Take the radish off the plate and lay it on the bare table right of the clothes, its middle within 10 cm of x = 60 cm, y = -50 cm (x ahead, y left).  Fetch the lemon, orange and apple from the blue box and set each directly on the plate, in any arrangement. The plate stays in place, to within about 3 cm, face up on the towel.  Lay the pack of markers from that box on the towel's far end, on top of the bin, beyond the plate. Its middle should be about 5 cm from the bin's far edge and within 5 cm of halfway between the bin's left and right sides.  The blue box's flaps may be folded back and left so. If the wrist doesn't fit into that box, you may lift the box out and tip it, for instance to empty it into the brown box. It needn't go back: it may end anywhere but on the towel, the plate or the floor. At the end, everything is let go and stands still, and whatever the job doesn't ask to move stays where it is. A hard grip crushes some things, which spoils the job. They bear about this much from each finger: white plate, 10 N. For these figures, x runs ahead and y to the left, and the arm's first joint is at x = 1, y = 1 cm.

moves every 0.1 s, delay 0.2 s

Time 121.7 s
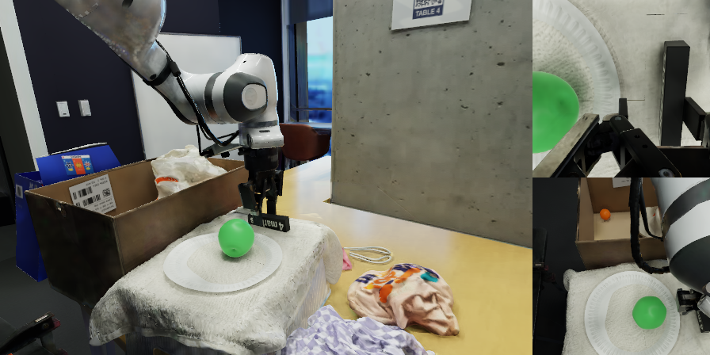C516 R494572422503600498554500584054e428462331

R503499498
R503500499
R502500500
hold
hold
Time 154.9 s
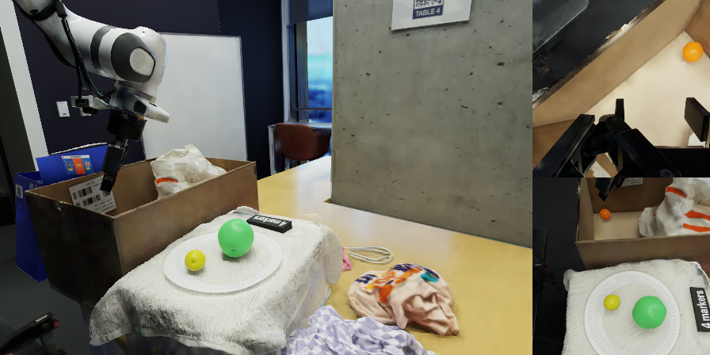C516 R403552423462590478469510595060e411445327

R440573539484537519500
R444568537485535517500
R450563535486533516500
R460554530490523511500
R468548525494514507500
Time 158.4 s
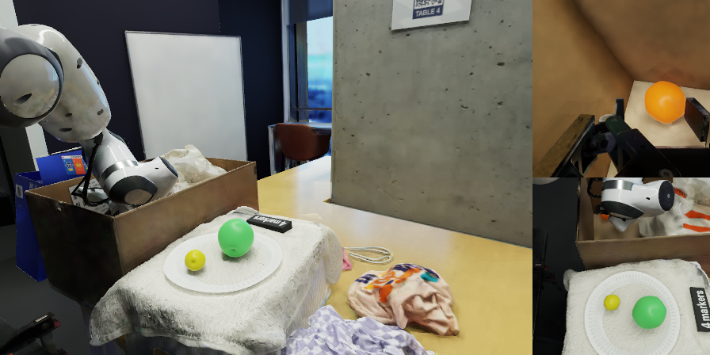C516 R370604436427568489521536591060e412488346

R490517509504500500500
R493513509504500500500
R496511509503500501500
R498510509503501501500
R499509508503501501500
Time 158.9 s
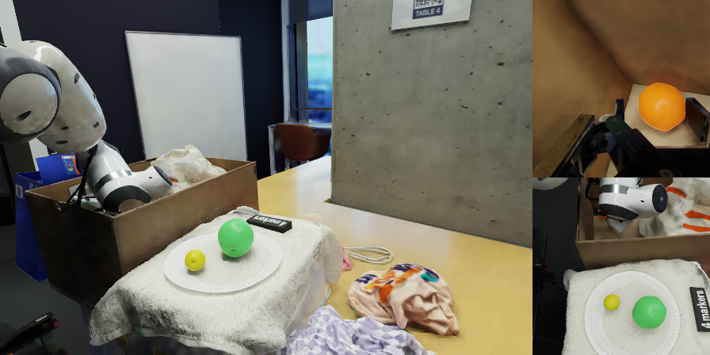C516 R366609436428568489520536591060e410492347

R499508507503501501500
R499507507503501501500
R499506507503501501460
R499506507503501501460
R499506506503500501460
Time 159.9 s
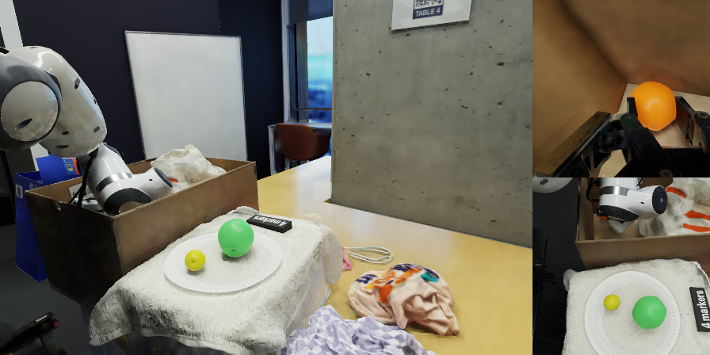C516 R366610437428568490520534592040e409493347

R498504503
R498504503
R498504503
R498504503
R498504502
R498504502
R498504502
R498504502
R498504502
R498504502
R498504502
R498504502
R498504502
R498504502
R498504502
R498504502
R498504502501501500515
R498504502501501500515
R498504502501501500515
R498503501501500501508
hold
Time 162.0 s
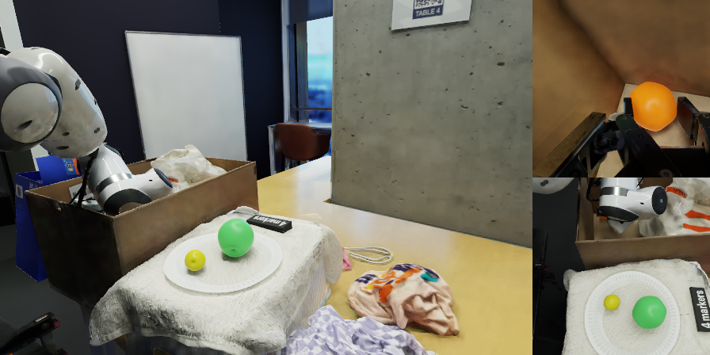C516 R366611438428568491520533592050e409494347

R502497500
R502496500
R502496500
R501497498
R501498497
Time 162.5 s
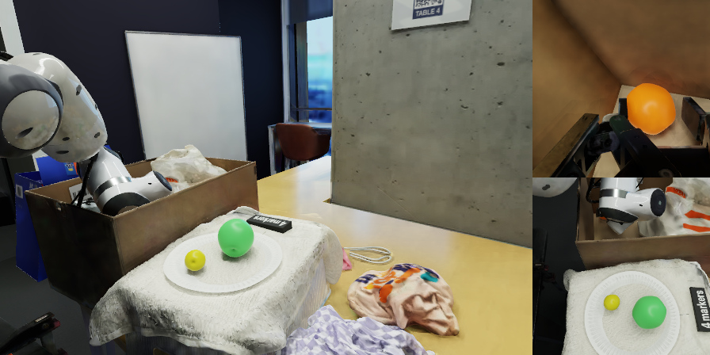C516 R366612438427568492521533592055e409495347

R500498497
R500498496
R500498496
R500498496
R500499496
R501499497
R501499497
R501499498
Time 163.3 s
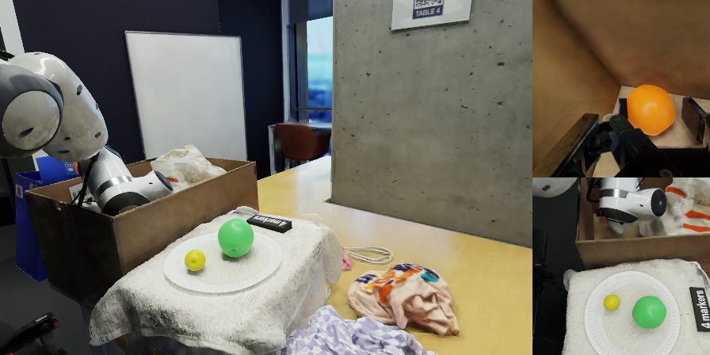C516 R366611438427568492520533592055e410495347

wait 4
R499499499499500499500
R498499499499500498500
R497499499499500497500
R496499498499500496500
R495499499499501496500
R495500499499501495500
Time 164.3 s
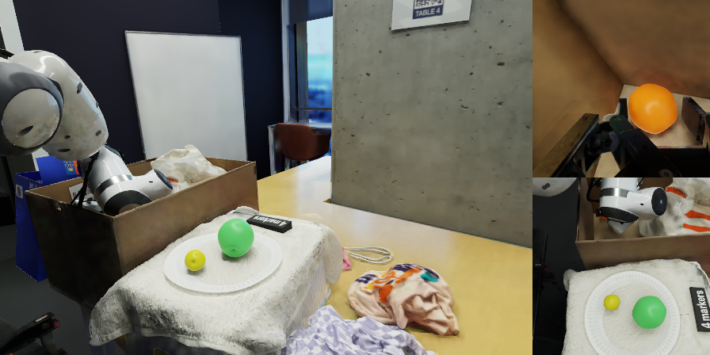C516 R366611438427568491519533593055e410495347

R497502501499502495500
R498504502499502495500
R500505503499502495500
R501506503499502496500
R501506503500502496500
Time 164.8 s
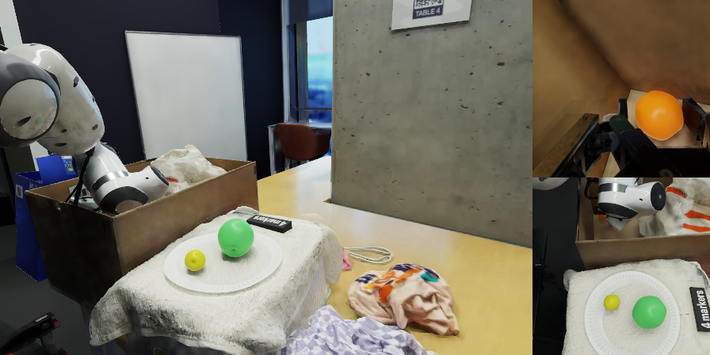C516 R364609437428569489518533593055e409492347

R501506503500502496500
R501505502500501497500
R500502501
hold
hold
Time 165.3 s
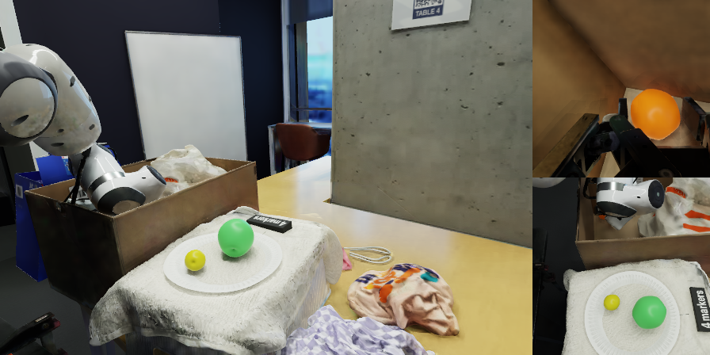C516 R364611437430571490521533592055e408492347

hold
hold
hold
hold
R499500499500501501460
R499500499500501501460
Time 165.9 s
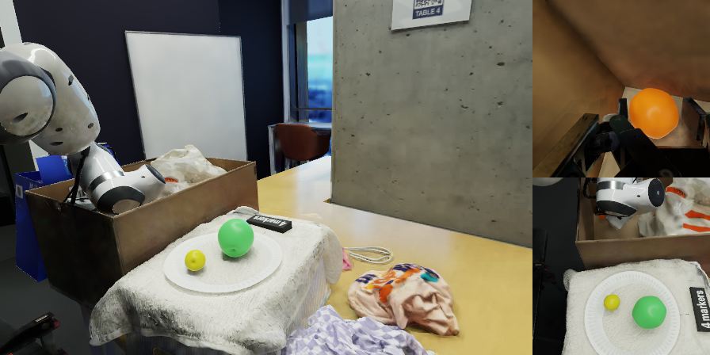C516 R365611438431572490521533592054e407492347

R500500500500501501460
R500499500500501501460
R500499500500501501460
R500499500500501501460
R500499500500500501460
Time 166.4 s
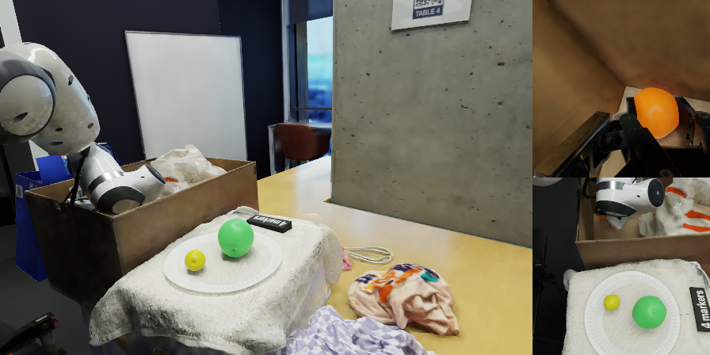C516 R365611437431572490521533592041e408492347

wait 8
R502494501
R504490501
R510480501
R515471500
R521456496500497499490
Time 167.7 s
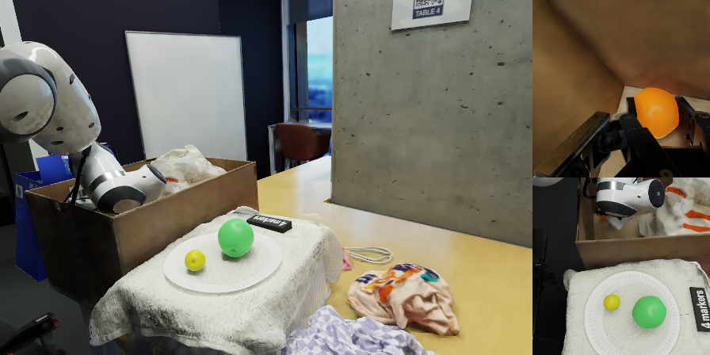C516 R366610438431571491522533592041e408491347

R526445492501494498490
R529438488501492496490
R532436484501490494490
R534438480501489493490
R536440478501488492490
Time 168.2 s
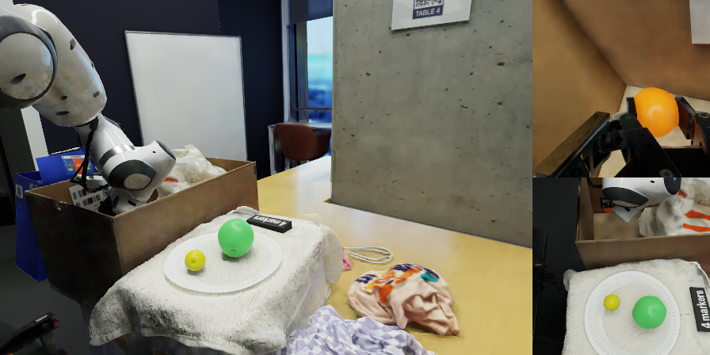C516 R374593440431572491520530593041e411480344

R542439474503482488490
R548437472505476485490
R552435471507471482490
R554433471508469480490
R555434470508468480490
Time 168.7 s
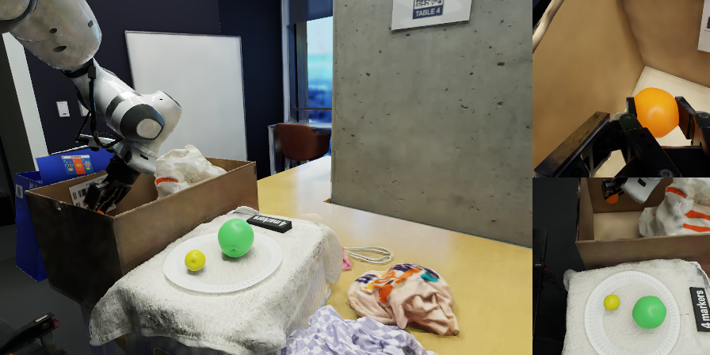C516 R388569434441579483504524597041e413463338

R556436470508468480490
R559444467508468480490
R561452464508469480490
R565466458507470481490
R568477453507471482490
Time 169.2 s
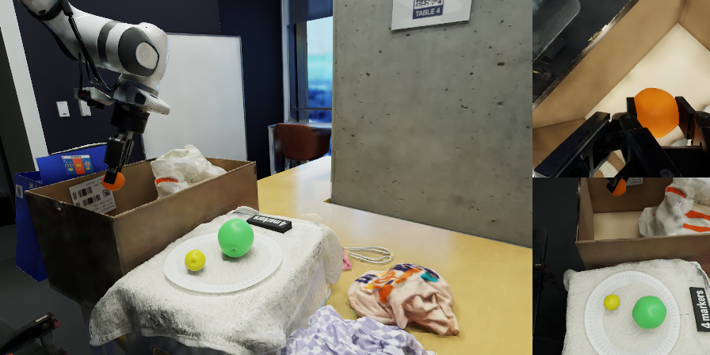C516 R408544426470592477471515595041e410446329

R573488451508471483490
R575496449509472483490
R575502448509472483490
R572505448509471483490
R566510451508476486490
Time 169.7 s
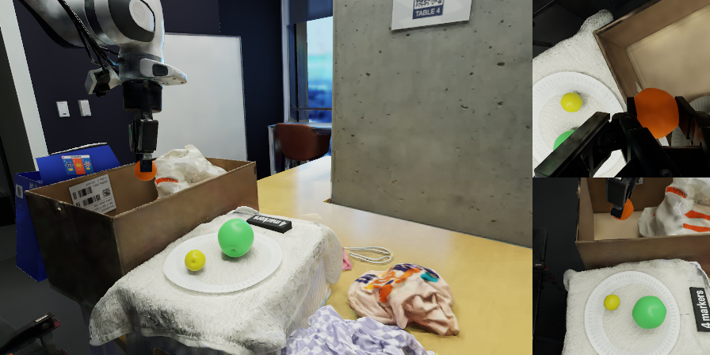C516 R435537410498598479443516581041e408432315

R560515454506482489490
R555522459504488493490
R553528464503492495490
R552533469503494496490
R551537472502495497490
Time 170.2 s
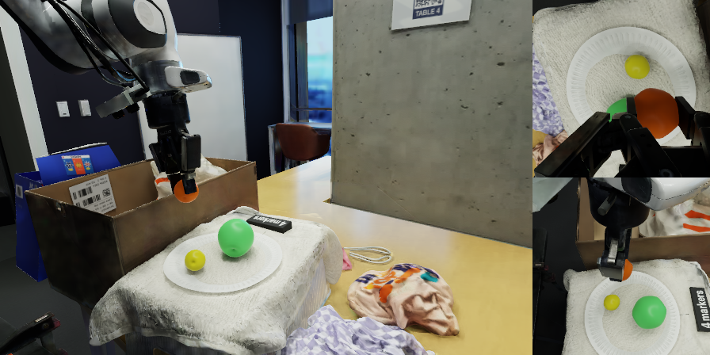C516 R460545391514598486430519568041e409425302

R545540480502496497490
R539542487502496498490
R528540498502496498490
R520537505502496498490
R513533510501496497490
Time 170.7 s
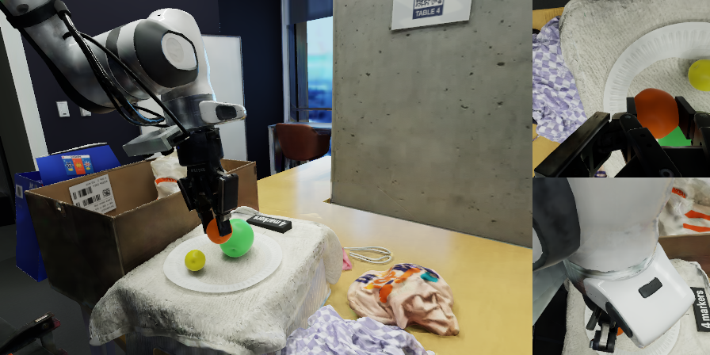C516 R475559377514598487429519568041e414426302

R510531513501496497490
R509526513501496497490
R510522514502497497490
R510516514502498496490
R511511514502498496490
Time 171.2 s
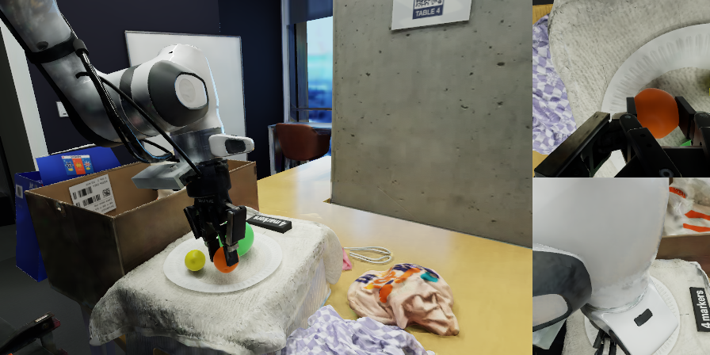C516 R476571375514598487427519566041e419431307

R510506514502498496490
R510503514501499496490
R510502514501499496520
R510501514501499496520
R510501514501498496520
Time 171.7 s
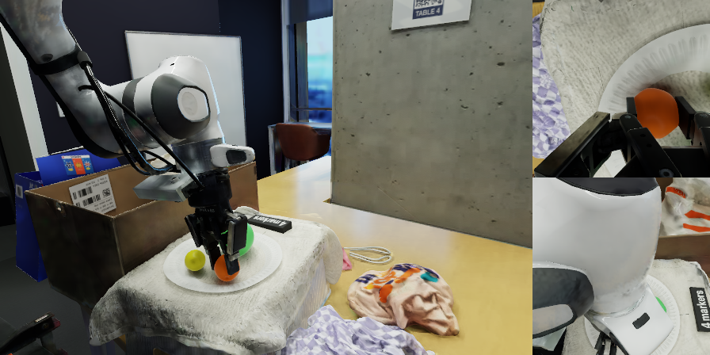C516 R477574375514598488427518566041e420432308

R508502513501499497513
R506502510
R504502507
R502501503
hold
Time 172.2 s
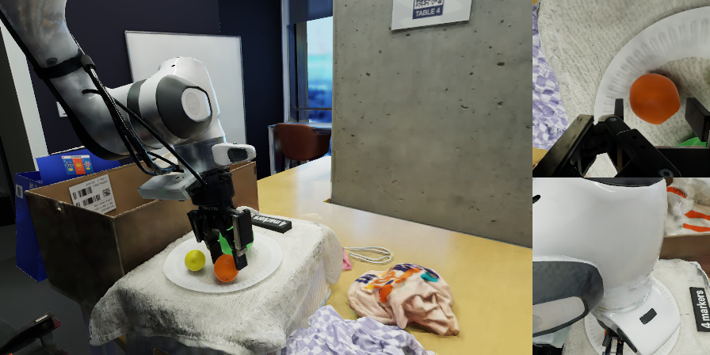C516 R479574378517598489427520566061e421433310

hold
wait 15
R499500498
R499500498
hold
hold
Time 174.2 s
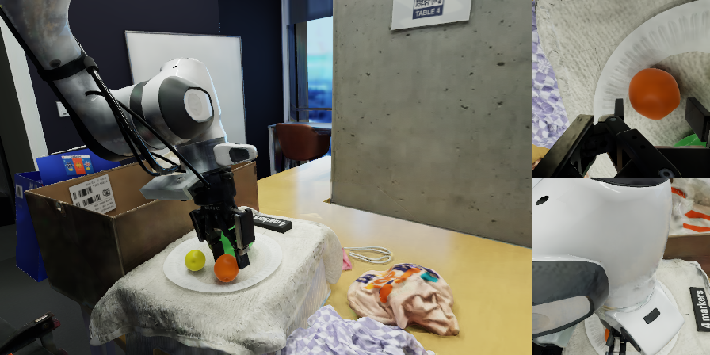C516 R479574379517598489427520566061e421434310

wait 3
R499494501
R498488502
R494474503
R489462503
R477448501499500501528
R467438499499500502528
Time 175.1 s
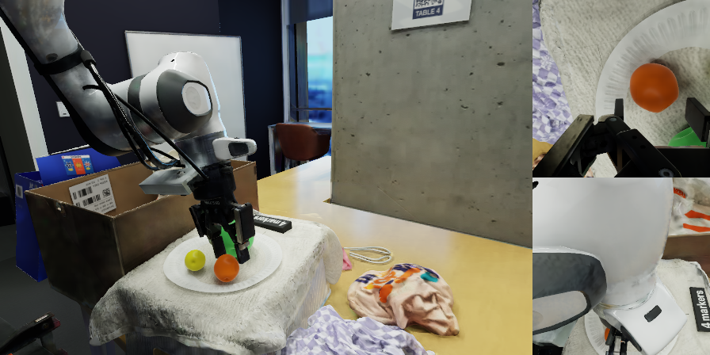C516 R480571380518598490427520566061e419432308

R457436495498500502525
R452438490498499502515
R455448488498499502505
R460458487
R470471488
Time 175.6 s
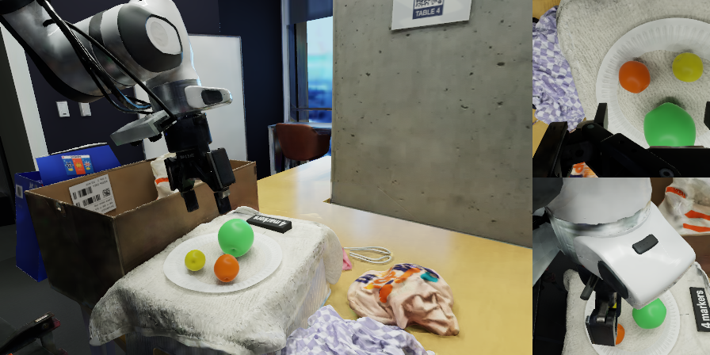C516 R469549381519598491427521565089e410423298

R478481491499501503500
R485491494499501503500
R490497496498501503500
R492500498498501502500
R493501500498501502500
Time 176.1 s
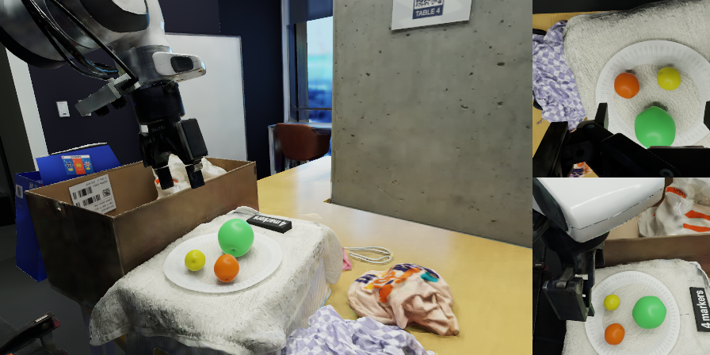C516 R462539378519598491427520565088e402418290

R493500501
R494499501
R495499502
R497499502
R500498503
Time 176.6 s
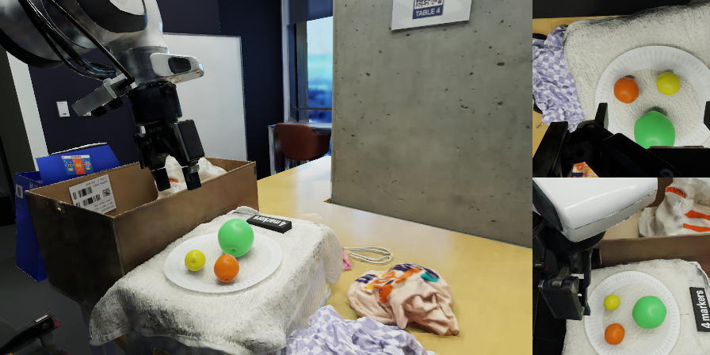C516 R460540377518598490427520565088e402418290

R501498503
R502498503
R501500502
hold
R500502501
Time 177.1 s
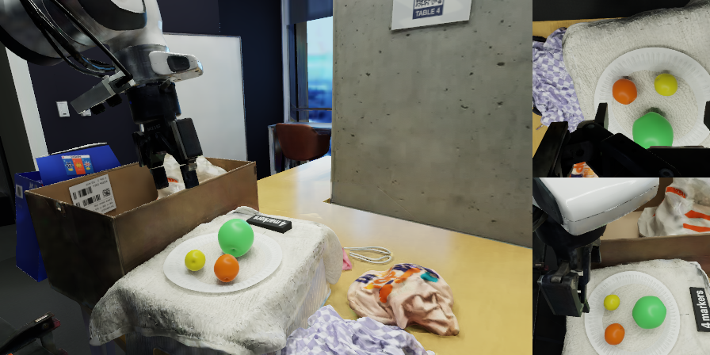C516 R460539377518598489427520566088e402418290

R500502501
R501502501
R501502501
R501502501
hold
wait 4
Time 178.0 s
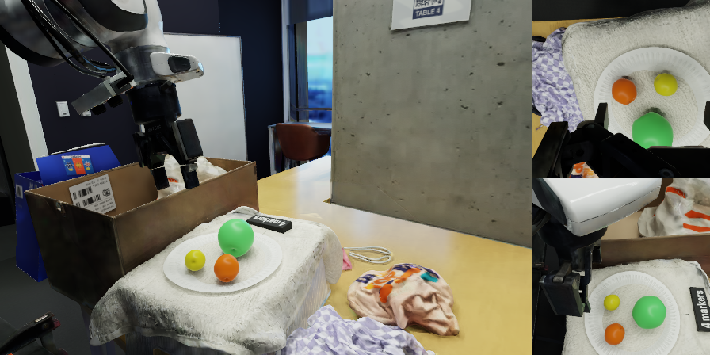C516 R460539378517598489427520566088e402418290

hold
hold
hold
hold
hold
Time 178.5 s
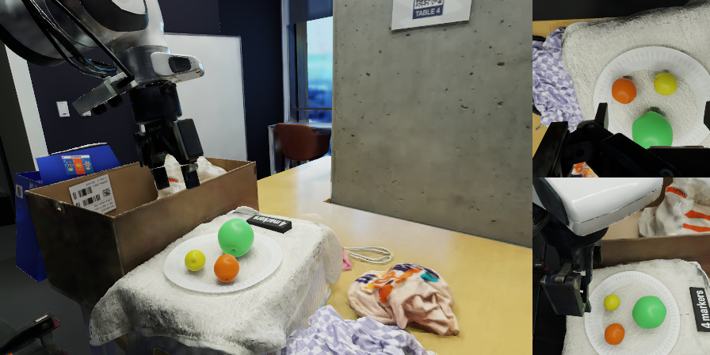C516 R460539378517598489427520566088e402418290

hold
hold
hold
hold
hold
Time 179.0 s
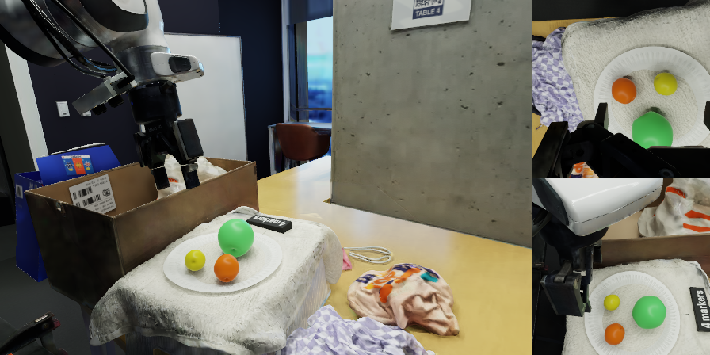C516 R460539378517598489427520566088e402418290

hold
hold
hold
hold
hold
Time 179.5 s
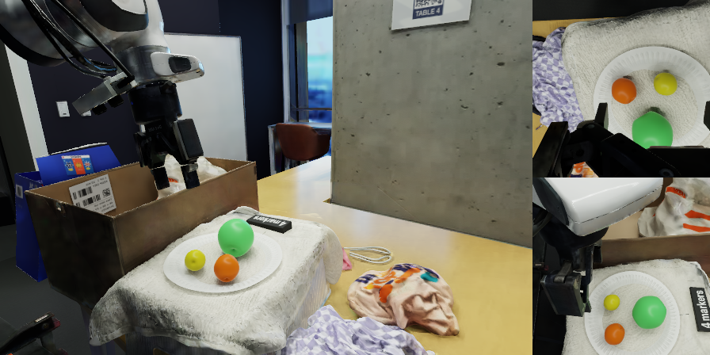C516 R460539378517598489427520566088e402418290

done
